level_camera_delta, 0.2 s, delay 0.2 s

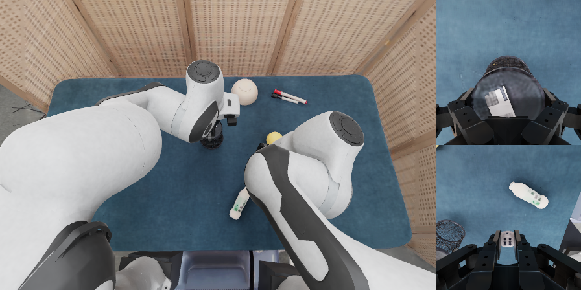R 96 657 154, -34 94 -1, 2 0 -100, 17. L -31 740 324, 1 100 2, 4 2 -100, 81. Camera 880, -1 94 34, 100 1 0

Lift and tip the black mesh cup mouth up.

R500500500500500500483 L488458463498501462460
